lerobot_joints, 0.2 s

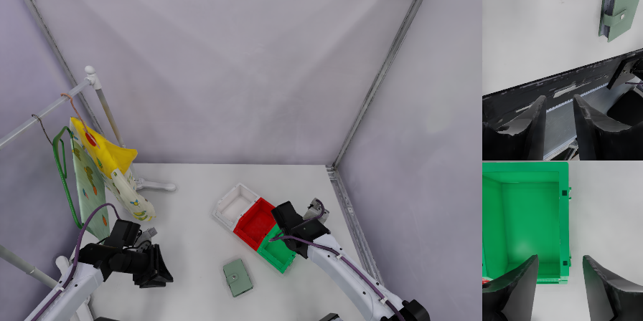R joints 26 75 58 -57 35 62, 261 -258 144, 46 -41 -79, -66 -75 0, 43. L joints -11 60 42 -55 30 -31, 151 171 129, 14 -55 -82, 23 -79 57, 25. Camera -59 -36 893, 68 -3 -73, -1 -100 3
{"right_j1.pos": 25.7, "right_j2.pos": 75.0, "right_j3.pos": 58.3, "right_j4.pos": -56.8, "right_j5.pos": 35.1, "right_j6.pos": 62.3, "right_grip.pos": 51, "left_j1.pos": -10.6, "left_j2.pos": 60.1, "left_j3.pos": 42.0, "left_j4.pos": -55.2, "left_j5.pos": 30.4, "left_j6.pos": -31.4, "left_grip.pos": 29}

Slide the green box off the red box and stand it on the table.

{"right_j1.pos": 15.4, "right_j2.pos": 79.8, "right_j3.pos": 57.3, "right_j4.pos": -50.0, "right_j5.pos": 24.9, "right_j6.pos": 52.0, "right_grip.pos": 49, "left_j1.pos": -10.6, "left_j2.pos": 60.1, "left_j3.pos": 42.0, "left_j4.pos": -55.2, "left_j5.pos": 30.4, "left_j6.pos": -31.4, "left_grip.pos": 28}
